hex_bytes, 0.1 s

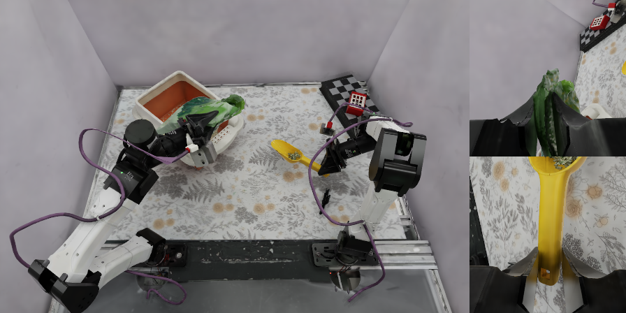R 284 879 467, -82 57 -4, 31 50 81, 25. L -59 544 434, 88 -3 48, 28 84 -46, 15. Camera 957, -2 86 51, 100 2 0

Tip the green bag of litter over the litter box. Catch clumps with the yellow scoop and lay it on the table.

800800800800800800FFF87F7BF8087F286D784FFF
